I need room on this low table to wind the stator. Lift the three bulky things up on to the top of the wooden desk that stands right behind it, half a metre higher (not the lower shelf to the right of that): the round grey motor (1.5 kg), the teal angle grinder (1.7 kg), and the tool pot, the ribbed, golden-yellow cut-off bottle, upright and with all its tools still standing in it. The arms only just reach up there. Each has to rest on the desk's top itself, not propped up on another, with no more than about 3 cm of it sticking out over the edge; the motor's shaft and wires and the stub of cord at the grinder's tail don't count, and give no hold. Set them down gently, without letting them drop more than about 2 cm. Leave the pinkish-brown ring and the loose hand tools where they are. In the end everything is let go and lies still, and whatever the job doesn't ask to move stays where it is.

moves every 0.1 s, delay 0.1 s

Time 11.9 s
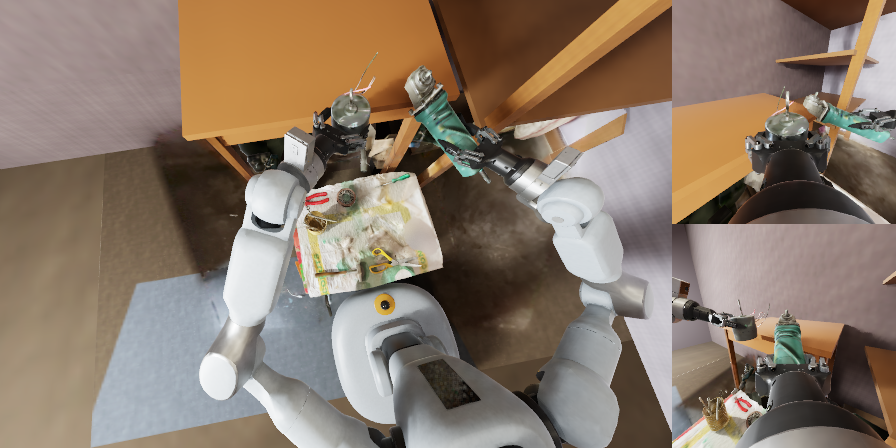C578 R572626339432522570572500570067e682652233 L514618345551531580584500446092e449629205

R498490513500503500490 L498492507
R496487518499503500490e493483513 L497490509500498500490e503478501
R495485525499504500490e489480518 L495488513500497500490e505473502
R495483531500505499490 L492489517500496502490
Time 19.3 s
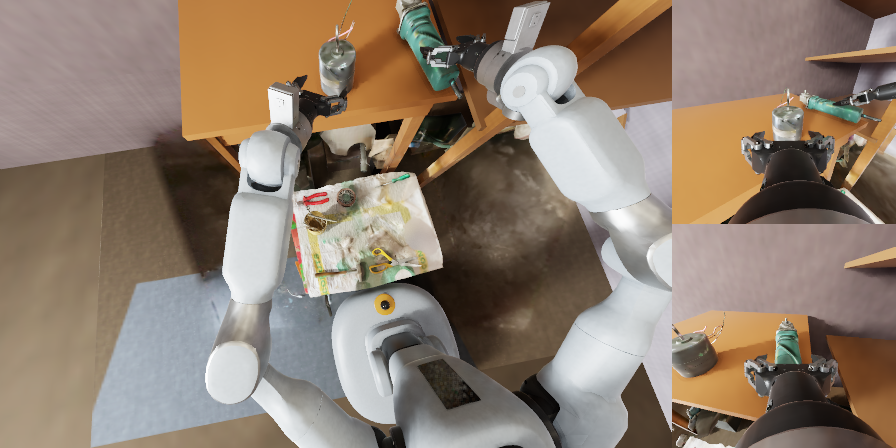C578 R567613392470544584594501533101e638593253 L496616364532534588594500466102e456611210

R508482478504500501500 L495513467e472502466
R505485478504499501500 L491520468501499501500
R504487482503499501500 L495521469
R502490486503500501500 L497525470501500500500
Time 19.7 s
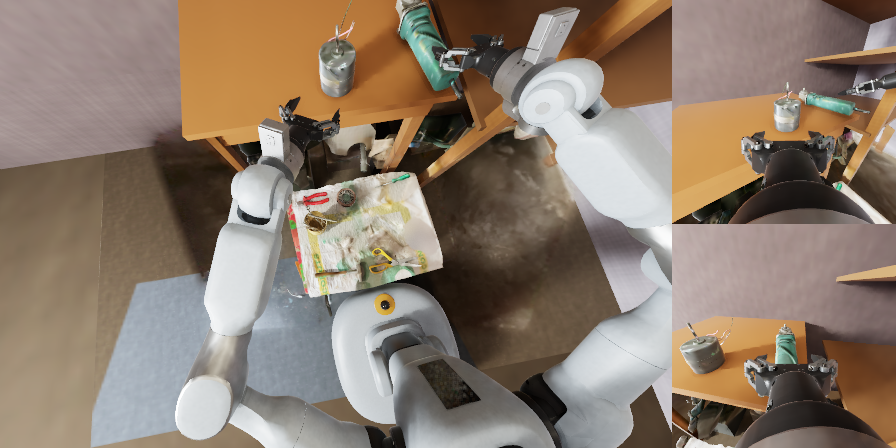C578 R571607385470540587594500533101e647588248 L493620351532531590594500466102e446614197

R502492488e509491490 L496525472501500499500
R501495490501499500500e506490491 L496528472501500499500
R503494493502500500500 L496529473501499499500
R503496495 L496531474501499500500
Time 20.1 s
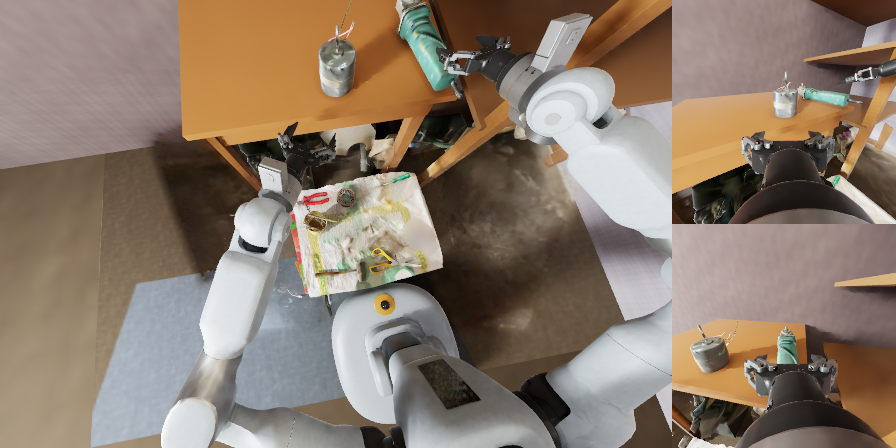C578 R571604381469537588594500533101e650586245 L490629341531528591595500468102e439619186

R502498495501500500500 L497531475501499500500
R502497495 L496532475501498500500
R503497495502500500500 L497532476
R502496495 L498533476500499500500
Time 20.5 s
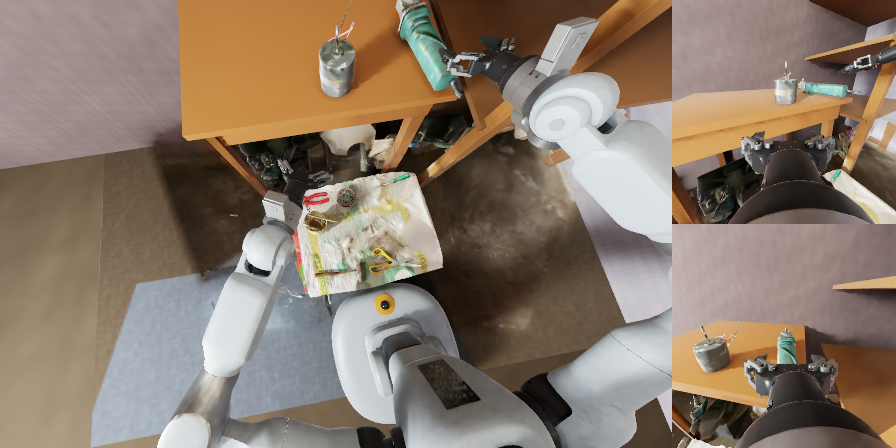C578 R572603379469535588594500533101e652585243 L488640331529526592595500470102e434624176

R502498494e504493493 L496533476500498499500
R502497495501500501500e503492493 L497534476500498499500
R502496495 L497533477500498500500
R502498495501500500500 L498534477500498500500e496517479
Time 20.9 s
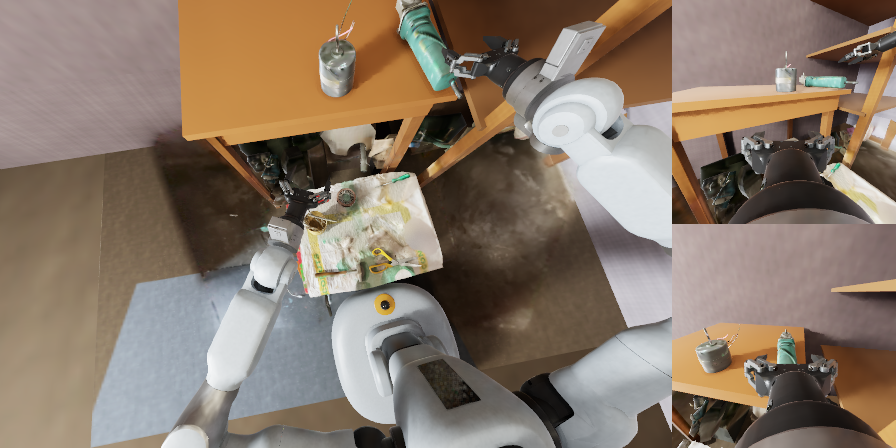C578 R572602378469534589594500533101e654584242 L486650324527524593596500473102e432628169

R503497495 L498533477500498500500e497517479
R502499497 L498532477500498499500
L498531477500497499500
L497533477500497500500
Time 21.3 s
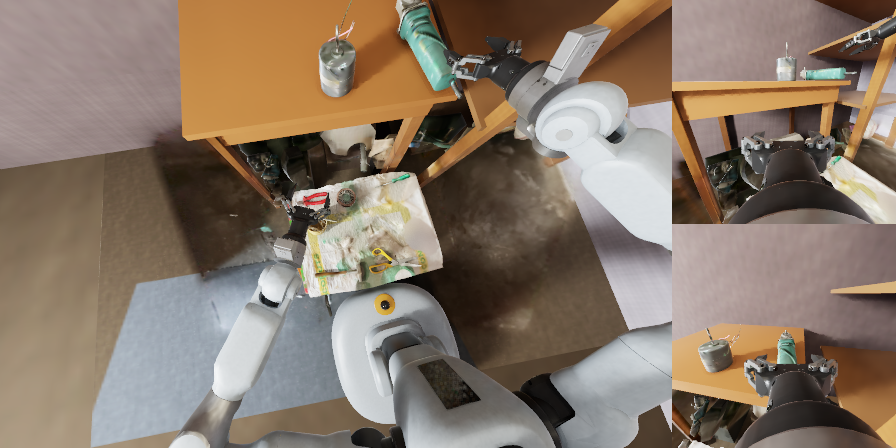C578 R573601376469533589594500533101e655584241 L485661315523523595597500476102e431633161

L499534477500498500500
L498535477499497500500
L498535477499497500500
L499533478499498499500
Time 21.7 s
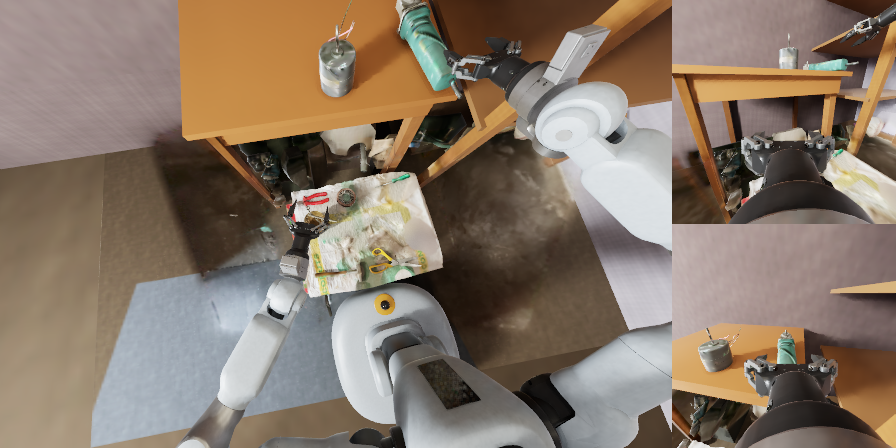C578 R573601376469533589594500533101e655584241 L483673307519521596598501480102e431636154

L498534478499497499500
Re498494497 L497534478499497500500
Re498494497 L499535477499497500500e501509488
L498535477499497500500e501509489
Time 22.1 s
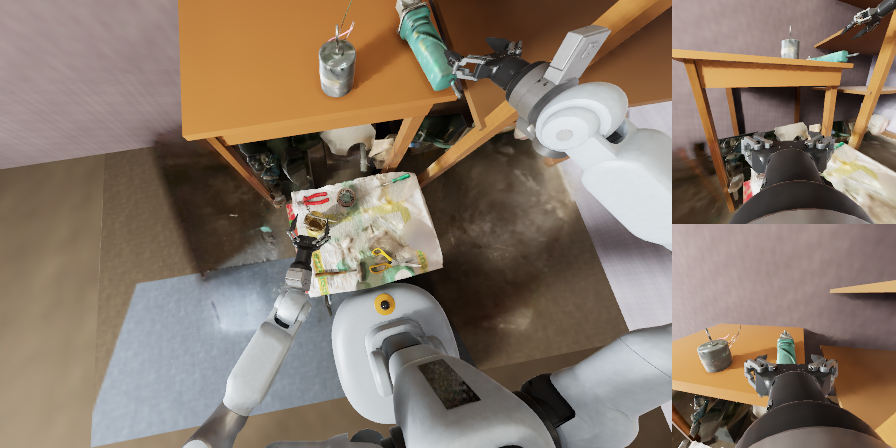C578 R573601376469533589595500533101e655583240 L482684298516521597599500484102e431637150

L499534478499497499500
L497533479499497500500
L498535478498497500500
L498536478498497500500
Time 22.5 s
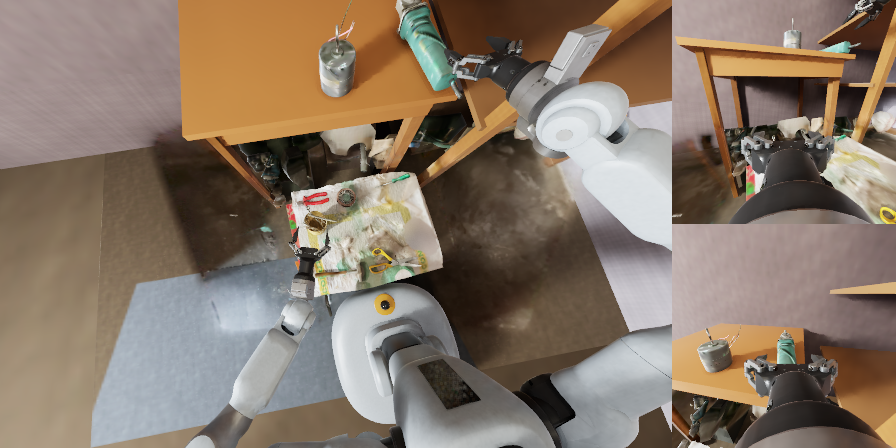C578 R573601376469533589594500533101e654582240 L481696291511521597599500488102e431640148

L499535478499497500500
L499536478499497499500
L499537479498497499500
L498538481498496500500
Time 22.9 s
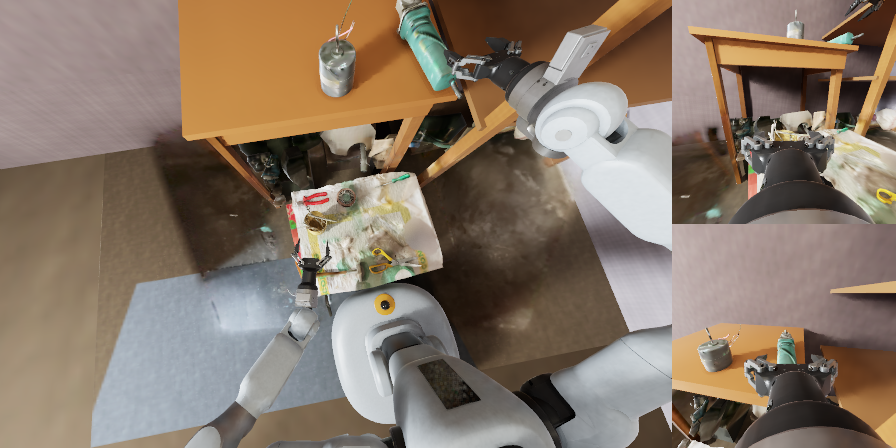C578 R573601376469533589594500533101e654582240 L480710282507521598600500493102e431643148

L498535483499496500500e502517503
L500525488e502514500
Re498495497 L498519494
Re498495497 L498516497501498500500
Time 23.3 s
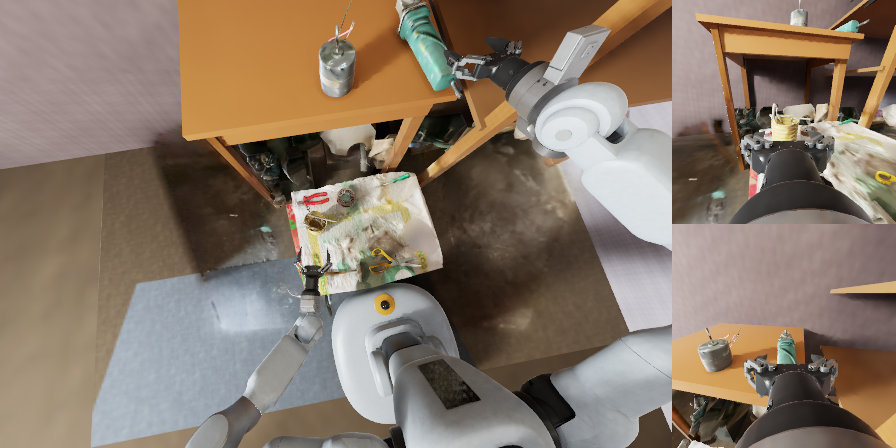C578 R573601376469533589594501533101e654582240 L480720277504521598600499496102e432648149

L498513497
L500512498
L499510500
L499511502
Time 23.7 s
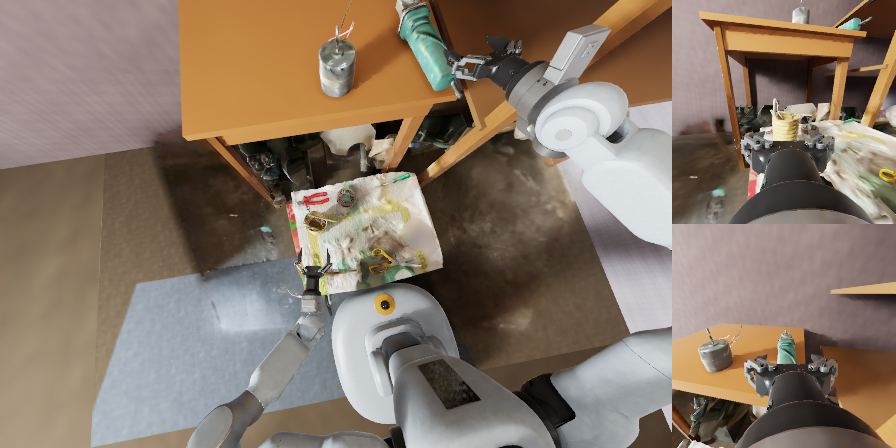C578 R573601376469533589594500533101e654581239 L480723277502521598600499498102e432650151

L499511503
L499507502e502509500
L499506502500499500500e502509498
L499504504
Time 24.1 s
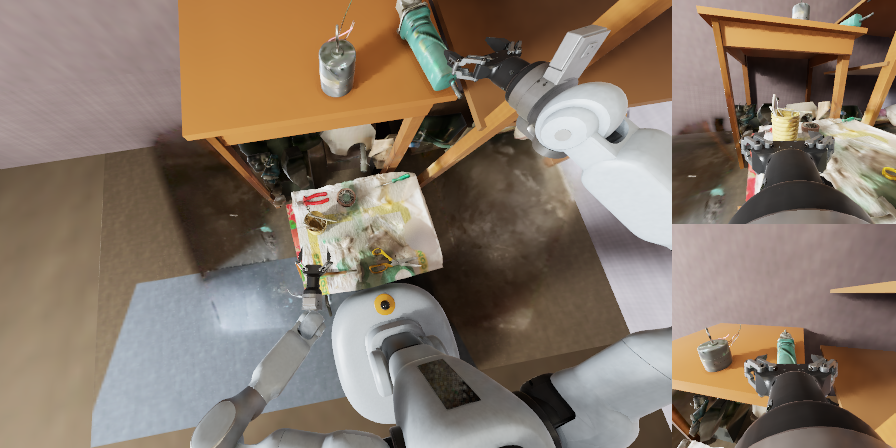C578 R573601376469533589594500533101e654581239 L480726278502521598600499498102e433652152

L499504505
L499503503
L499503503
L500503504
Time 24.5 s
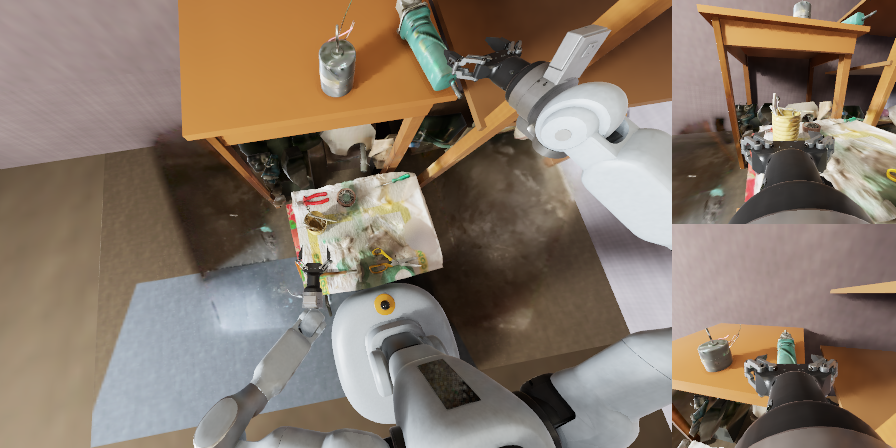C578 R573601376469533589594500533101e654581239 L480727280501520598600499499102e433654153

L499503505
L499501504
L499500502
Re498496498 Le501504496
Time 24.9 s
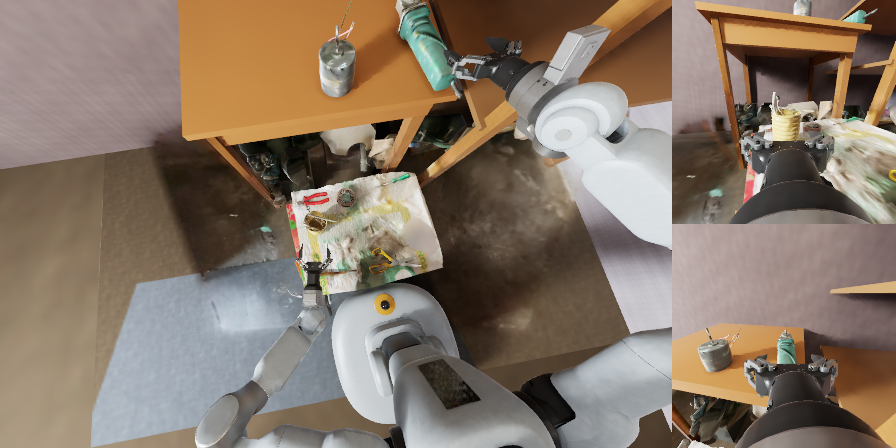C578 R573601376469533589594500533101e654581239 L480728281501520598600499499102e433655154

Re498496498 Le501504496
hold
hold
hold
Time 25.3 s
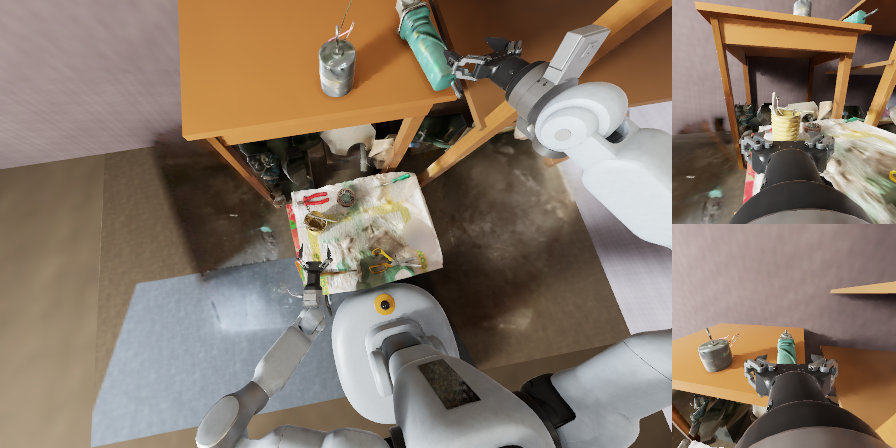C578 R573601376469533589594500533101e653580239 L480728281501521598600499499102e433656153

hold
hold
hold
hold
hold
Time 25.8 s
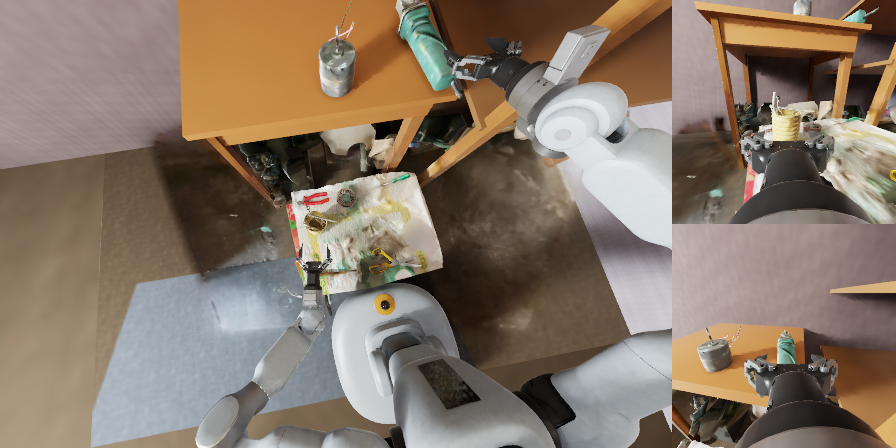C578 R573601376469533589594500533101e653580239 L480728281501521598600500499102e434656154

L500502506
L501503512
L502504523
L501505531
L500505535
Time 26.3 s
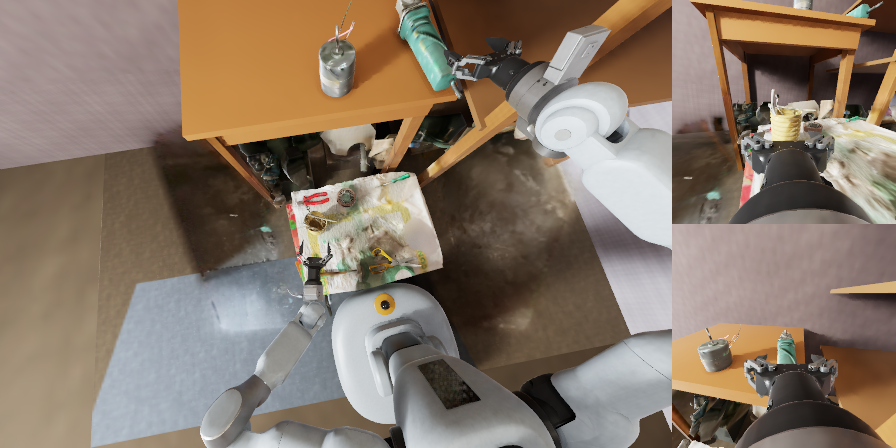C578 R573601376469533589594500533101e653580239 L480730287501521598600499499102e434659157

L499505532e508519515
L499502521e506514507
L498503515
L500504515
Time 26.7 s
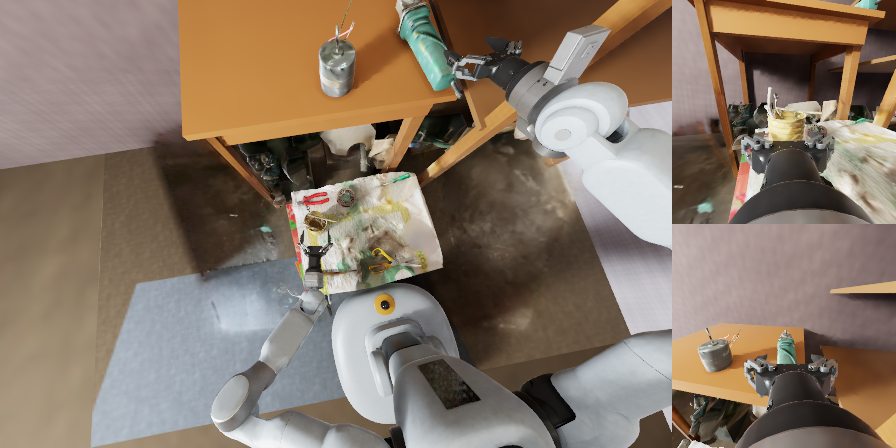C578 R573601376469533589594500533101e653580239 L480732298501521598600500499102e437664163

L501502515
L499500512
L499501510
L500501510
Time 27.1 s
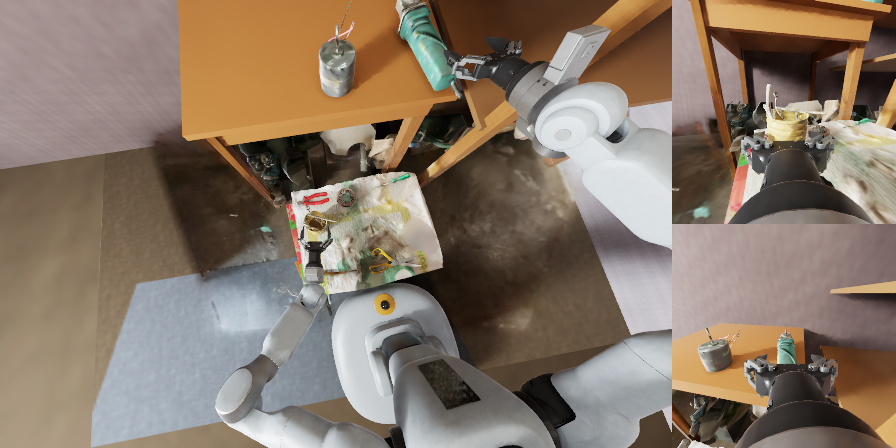C578 R573601376469533589594500533101e653580239 L480733302501521598600500499102e438666166

L501500507
L501499506
L501500506
L501500507
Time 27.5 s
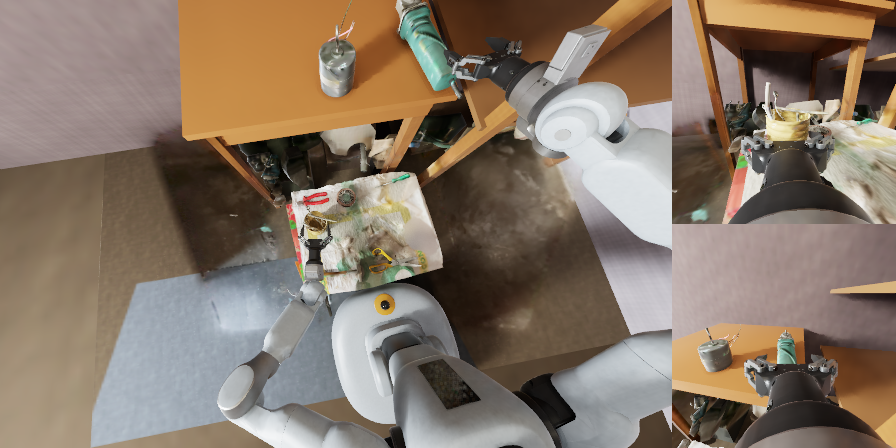C578 R573601376469533589594500533101e653580239 L480733305501521598600500499102e439667168

L500500507
L500500507
L501500507
L501499504
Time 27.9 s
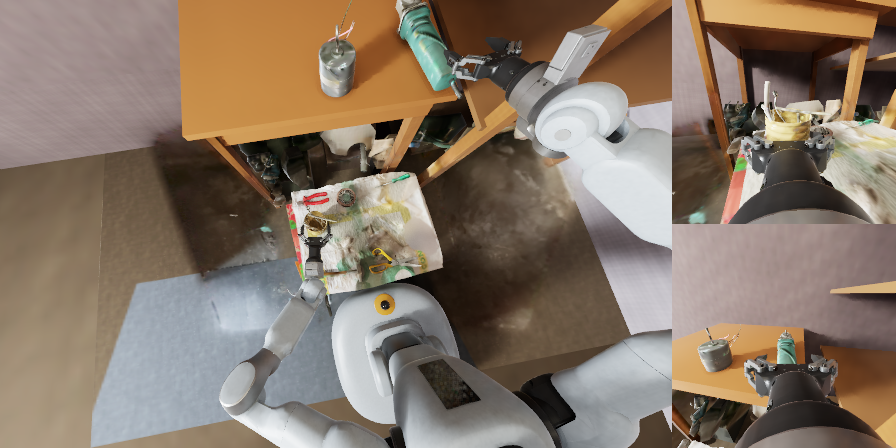C578 R573601376469533589594500533101e653580239 L480734307501521598600500499102e439668169

L501499502
Le501504497
hold
hold
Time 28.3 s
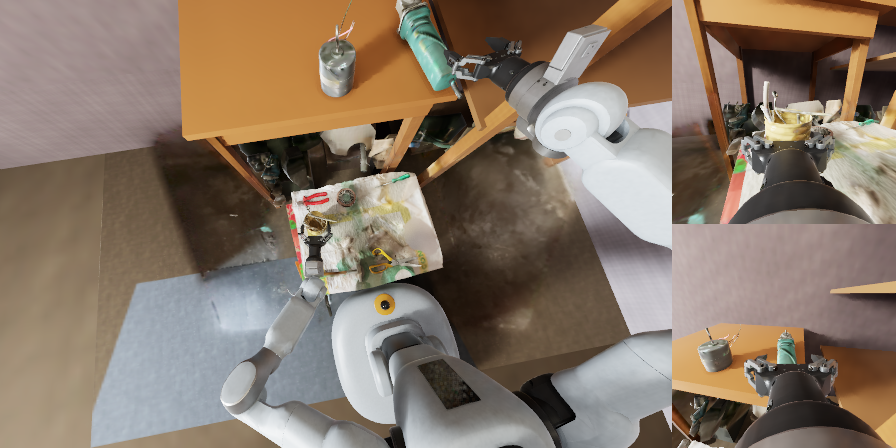C578 R573601376469533589594500533101e653580239 L480734308501521598600500499102e440669169

hold
hold
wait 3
L500499500500500500460
L500499500500500500460
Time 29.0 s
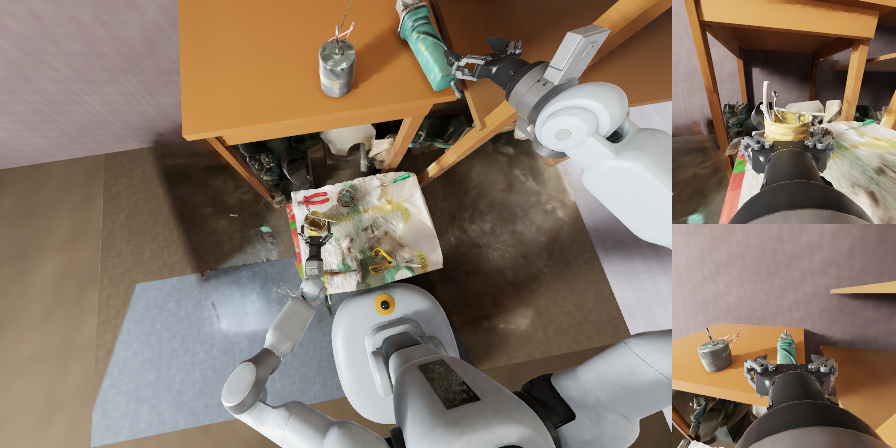C578 R573601376469533589594500533101e653580239 L480734308501521598600500499093e440669169

L500500500500500500460
L500500500500500500460
L500500500500500500460
L500500500500500500460
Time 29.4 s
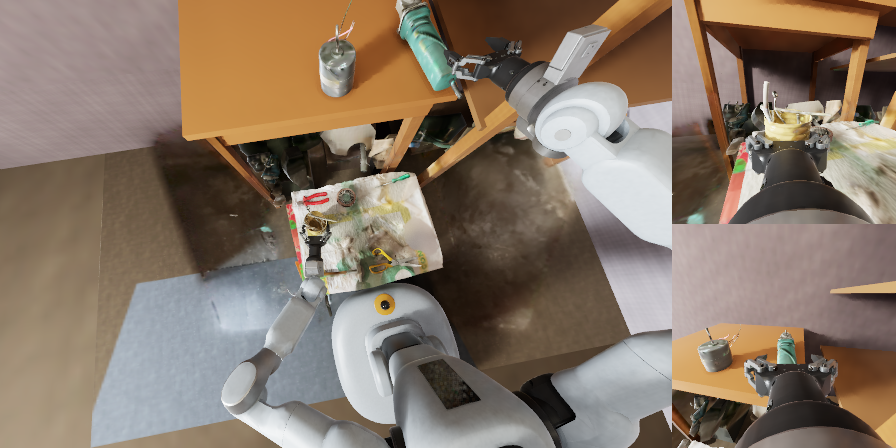C578 R573601376469533589594500533101e653580239 L480734308501521598600500499091e440669169

L500497500
L500494500
L500488500
L499481502
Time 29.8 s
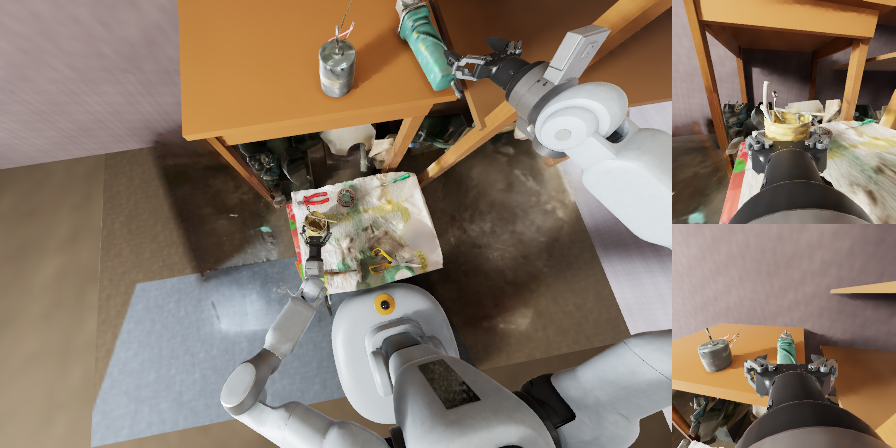C578 R573601376469533589594500533101e653580239 L481733307501522598600500499091e439668168

L499471504
L499466504
L499459506
L499455507
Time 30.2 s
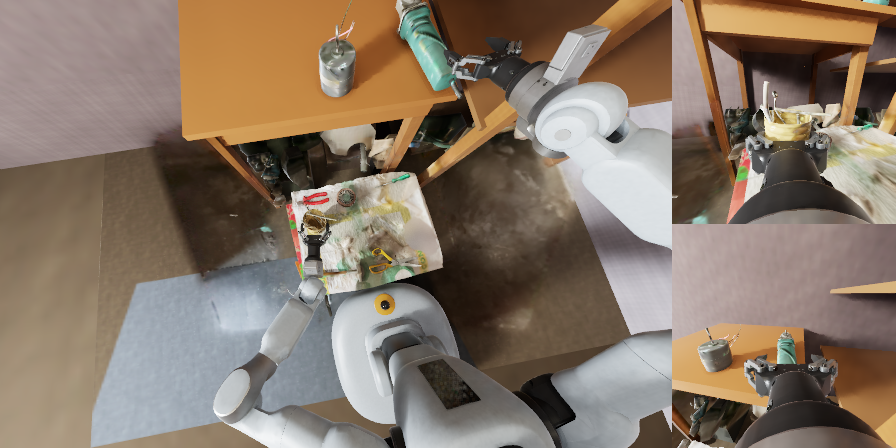C578 R573601376469533589594500533101e653580239 L480723308501523597600500499091e437664166

L499447509e495490489
L498443510503501500490e495490489
L498438512503502500490
L496437513503502500490
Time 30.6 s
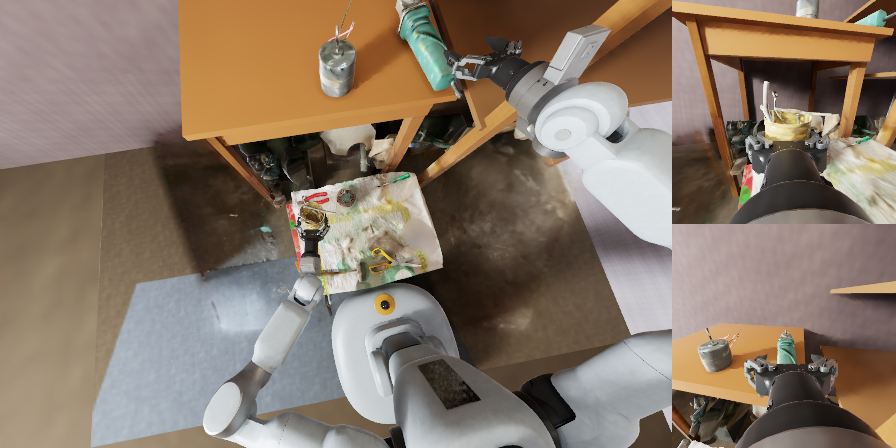C578 R573601376469533589594500533101e653580239 L479705311502522597600500498091e435659163

L496432515504502500490
L495434515503501500490
L495434515503501500490e499495500
L495433515503502500490e500498502
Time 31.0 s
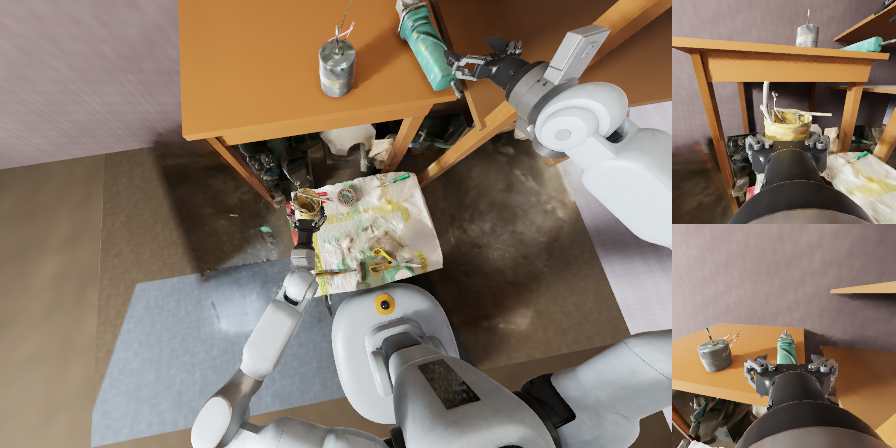C578 R573601376469533589594500533101e653580239 L477682316504521598600500496091e434654163

L494434515503501499490
L494434516503501500490
L494434516503501500490
L493434515503501500490
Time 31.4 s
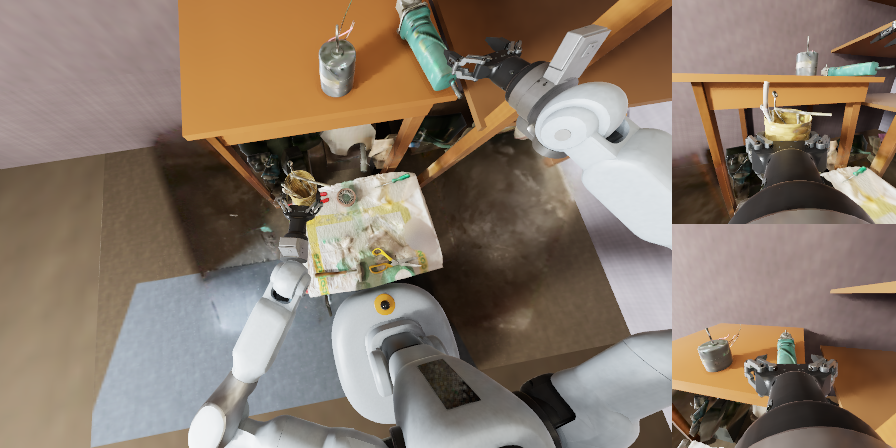C578 R573601376469533589594500533101e653580239 L476659322506520598600500493091e434652166

L492434515503501500490e503497518
L492433516e504497522
L491434516
L491434517
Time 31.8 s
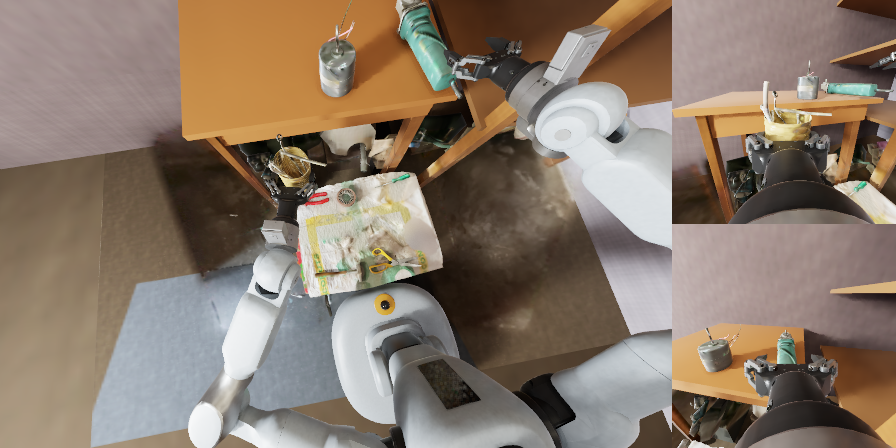C578 R573601376469533589594500533101e653580239 L473637328508520598600500492091e435649174

L491437518
L491439519
L491449519
L492457518e505474519
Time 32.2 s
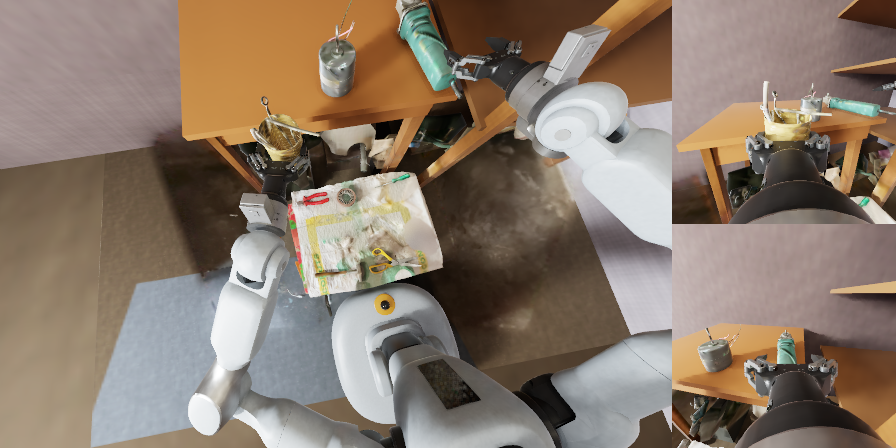C578 R573601376469533589594500533101e653580239 L471616335508519598600500492091e437642184

L493471514e503474511
L494478511
L497489507
L499494503
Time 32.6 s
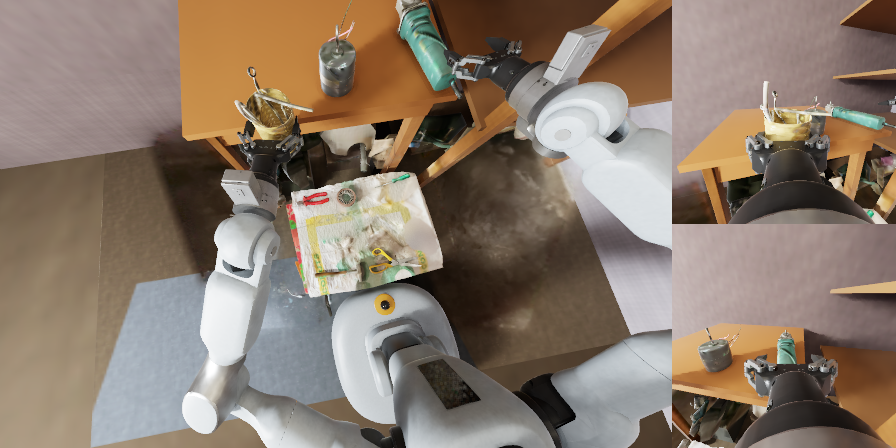C578 R573601376469533589594500533101e653580239 L469608339507518598600500493091e438636188

L499497500
L500497500
L500497500
L500497500
L500497500
L500497500
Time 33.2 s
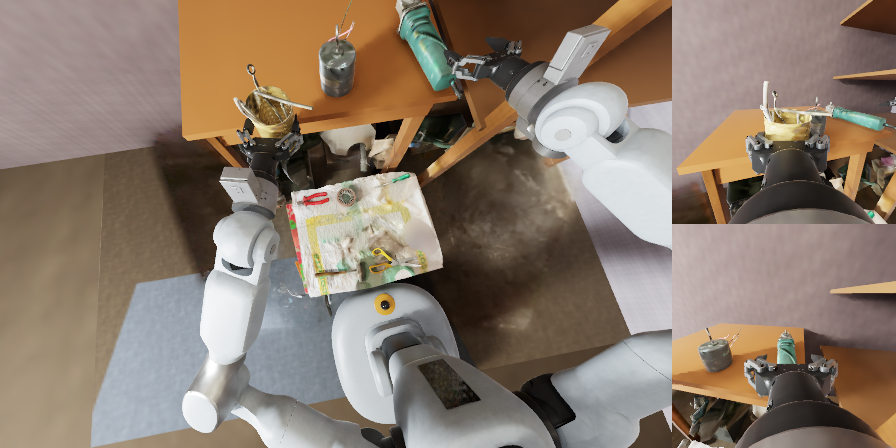C578 R573601376469533589594500533101e653580239 L469608339507518598600500493091e438636189

hold
hold
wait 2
L500497502
L499495504
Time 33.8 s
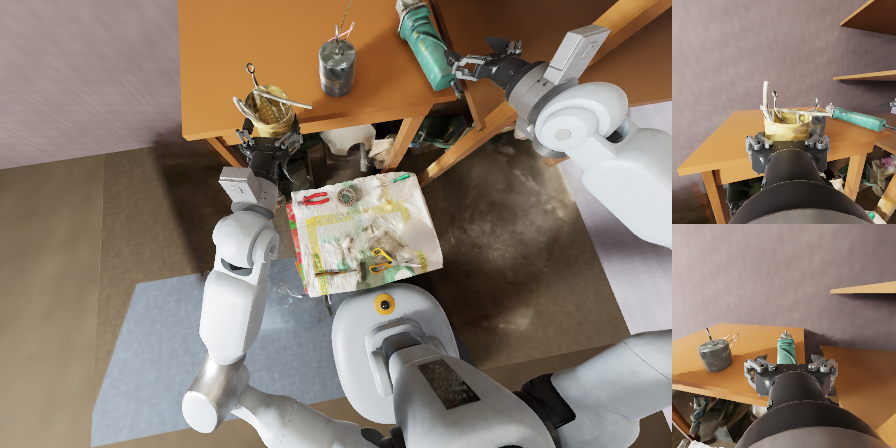C578 R573601376469533589594500533101e653580239 L469607340507517598600500493091e439635189

L498490510
L496487515e504477508
L494482521e507471513
L490480525500498501490
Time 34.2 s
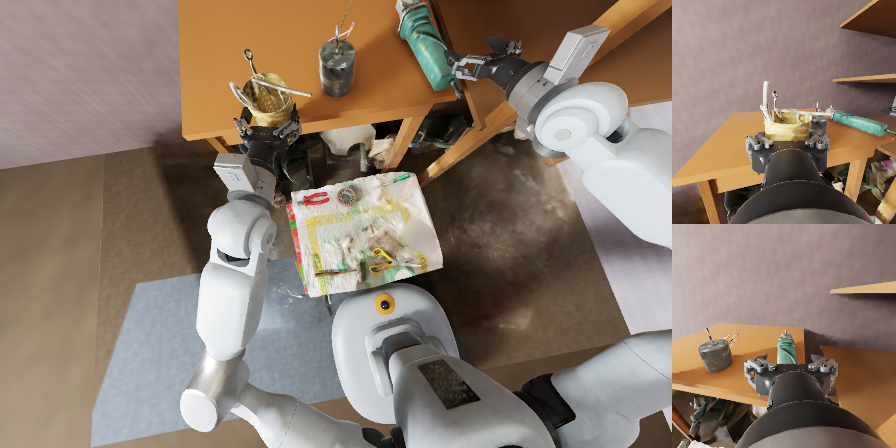C578 R573601376469533589594500533101e653580239 L468602345508517598600500492091e441630194

L491484530499497500490
L492488531
L490491532499498500490e518477522
L487494533499497500490e520476522
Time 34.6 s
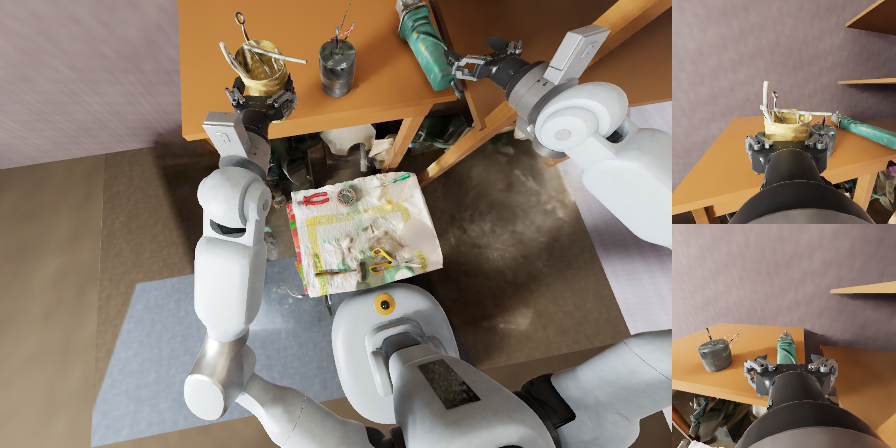C578 R573601376469533589594500533101e653580239 L466596358506518598600500494091e448622203

L488498533499497500490
L489502534498497500490
L489509530498497500490
L490512525
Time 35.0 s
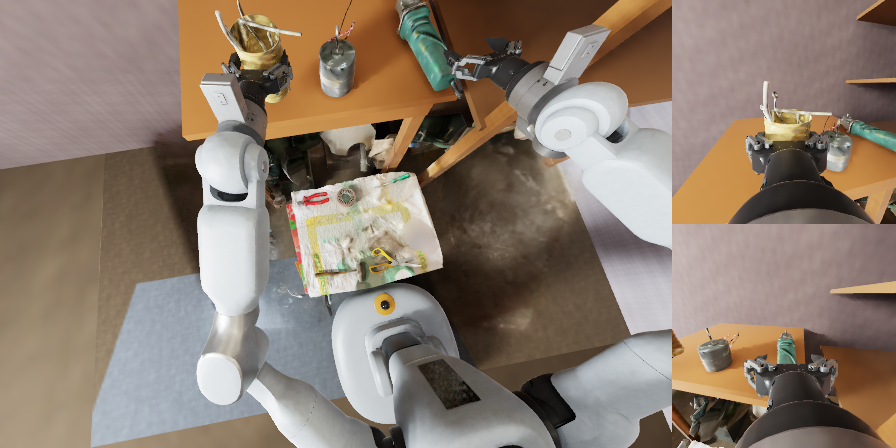C578 R573601376469533589594500533101e653580239 L464596371503520598600500497091e456616212

L491510514
L494511508
L497510507e505494503
L499513507e504494502
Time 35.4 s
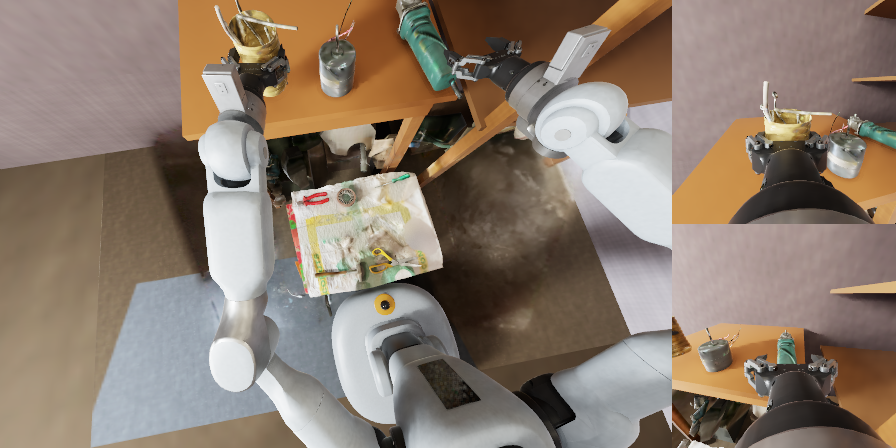C578 R573601376469533589594500533101e653580239 L462600375503519598600499497091e460615216

L497511505498499501490
L497509503
L500508503
L500507502
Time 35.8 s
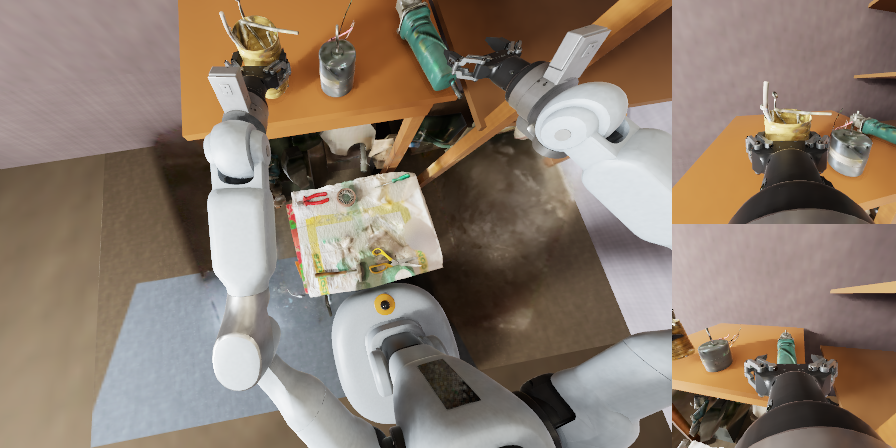C578 R573601376469533589594500533101e653580239 L461603377502521598600500498091e461614216

L500508501
L500507501
L500508501
L499508500
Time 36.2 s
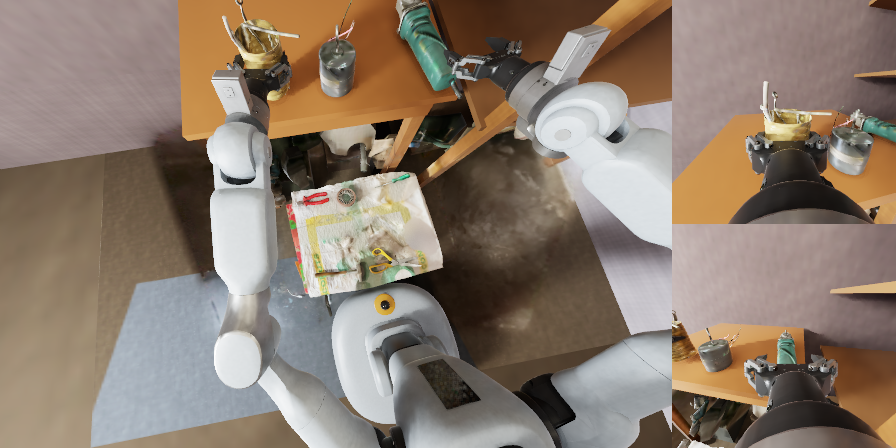C578 R573601376469533589594500533101e653580239 L461605377502521598600500498091e461615216

L499508500
L499508500e498497497
L500506500e499495497
L498503500
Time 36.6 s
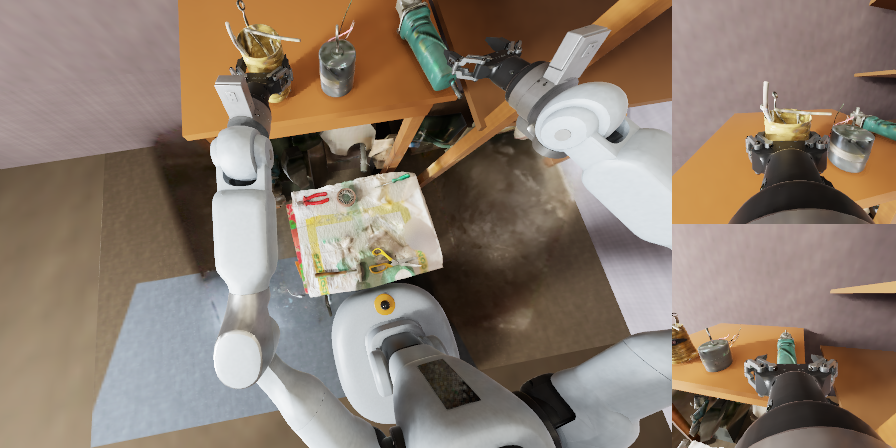C578 R573601376469533589594500533101e653580239 L461607378502521598600499498091e461615216

L498500500
L499499500
hold
hold
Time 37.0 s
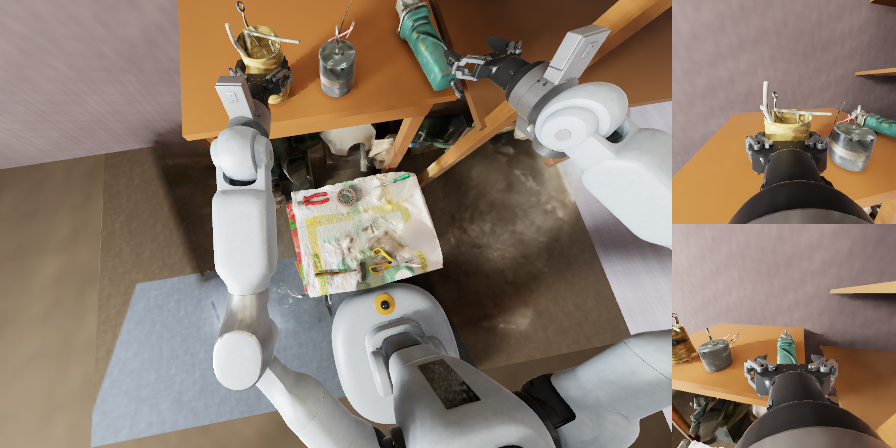C578 R573601376469533589594500533101e653580239 L461608378502521598600500498091e461615216

hold
hold
L500501500500500500514
L500501500500500500512
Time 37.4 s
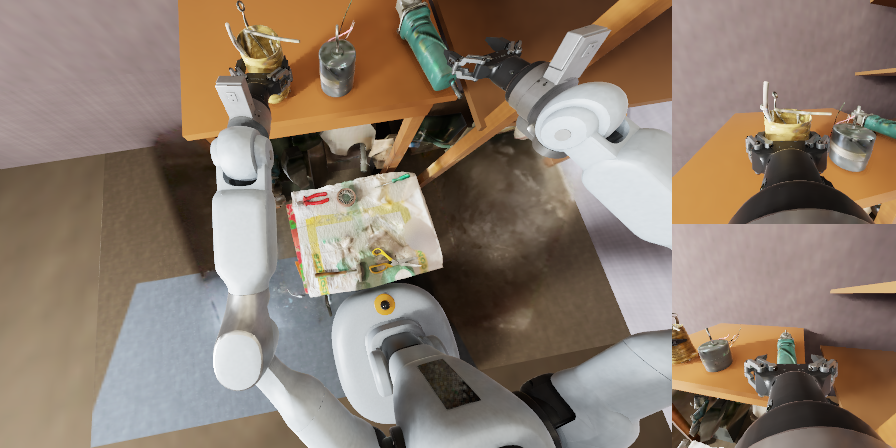C578 R573601376469533589594500533101e653580239 L461608378502521598600500498091e461615216

L500500500500500500511
L500502499
L500503500
L500503500
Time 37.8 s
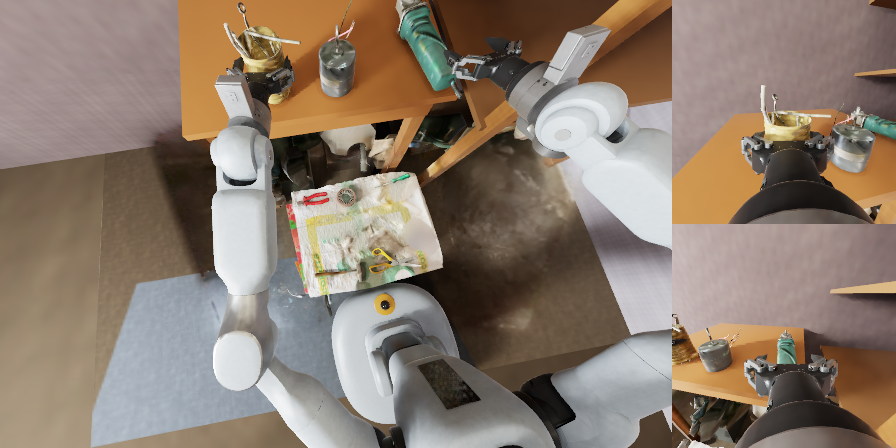C578 R573601376469533589594500533101e653580239 L461607378502521598600500498101e460615215

L499502500
L499501494
L500499489
L500495479
L503492472
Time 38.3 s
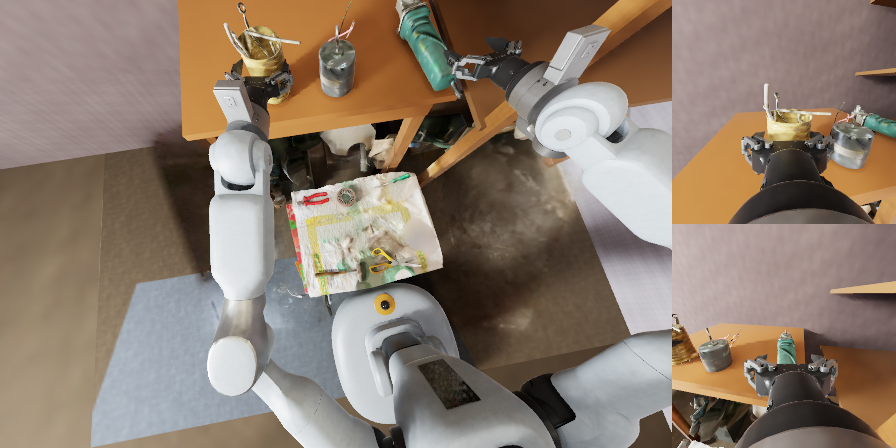C578 R573601376469533589594500533101e653580239 L460608374501521598600500499101e457615212

L503490468
L505491467
L506493467
L505494470
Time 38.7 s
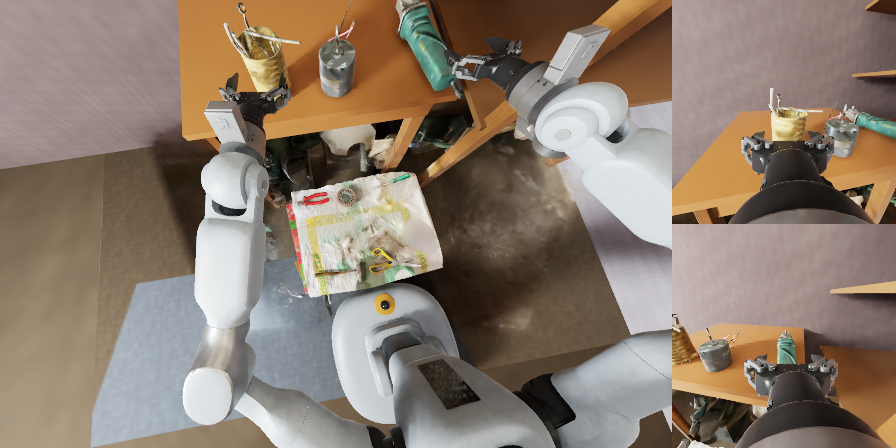C578 R573601376469533589594500533101e653580239 L459605360501521598600500499101e448616201

L505496481
L504497486e493493486
L503497485e493492485
L499497486
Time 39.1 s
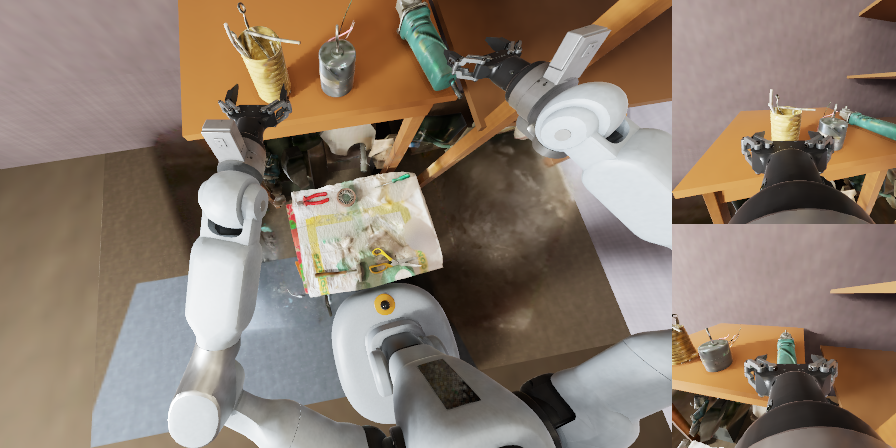C578 R573601376469533589594500533101e653580239 L461604354502521598600499498101e444616195

L501499490
L502501491
L501500491
L500499494e498492492
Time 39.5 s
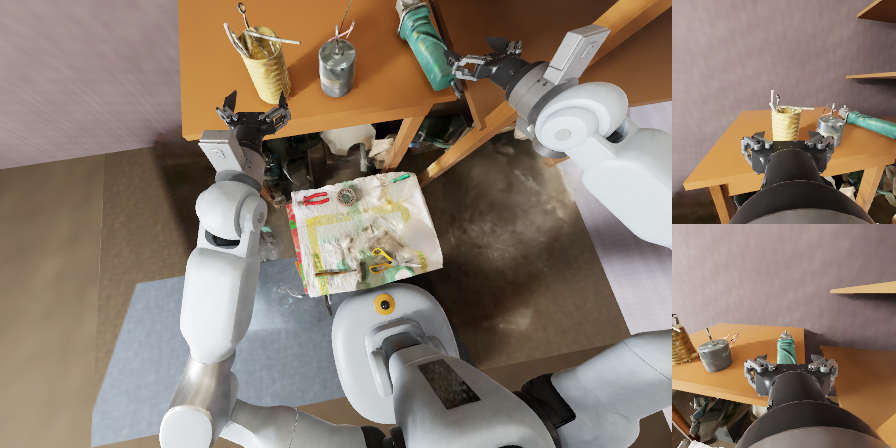C578 R573601376469533589594500533101e653580239 L460604349502521598600500498101e442614191

L501498495e499490493
L500499495
L500500494
L500500494
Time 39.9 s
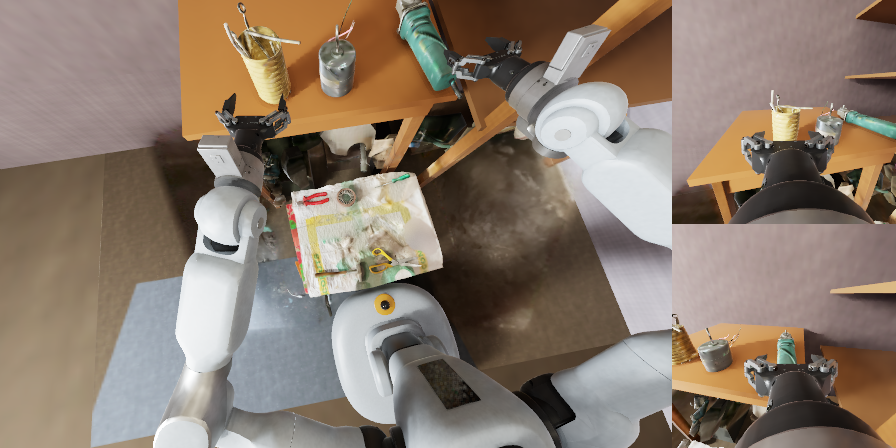C578 R573601376469533589594500533101e653580239 L461603347502521598600500498101e441613188

L500500494
L500500495
L500499497e500493495
Le501492497
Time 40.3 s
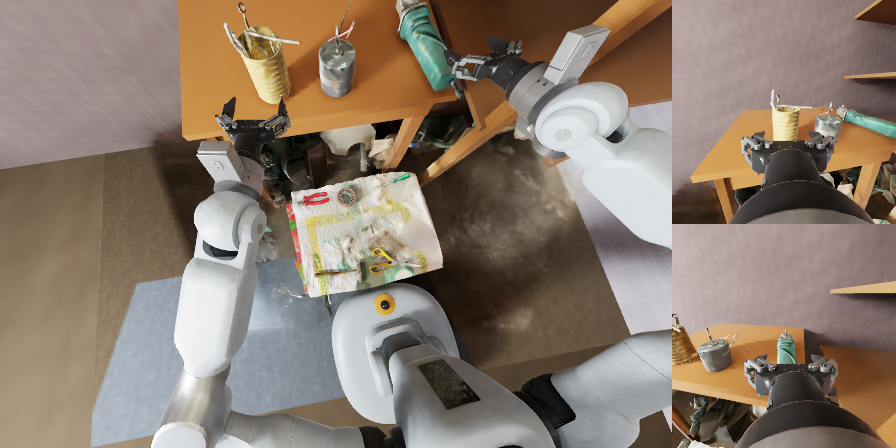C578 R573601376469533589594500533101e653580239 L461603345502521598600500498101e440613187

hold
hold
hold
hold
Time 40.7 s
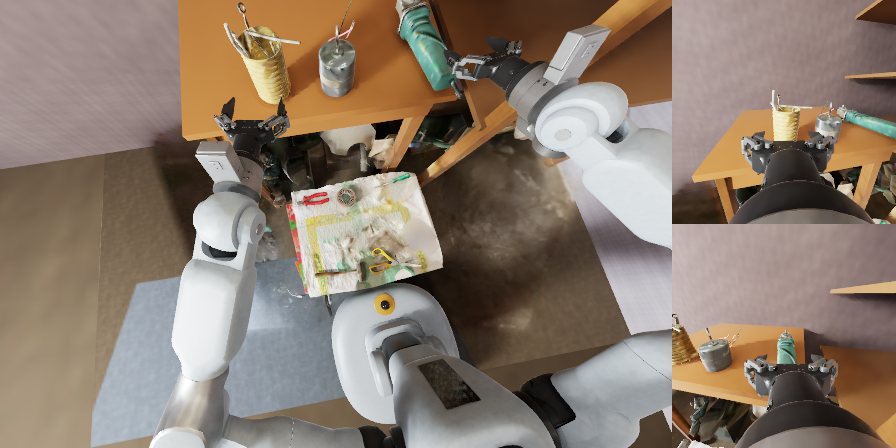C578 R573601376469533589594500533101e653580239 L460603345502521598600500499101e440611186

hold
hold
hold
hold
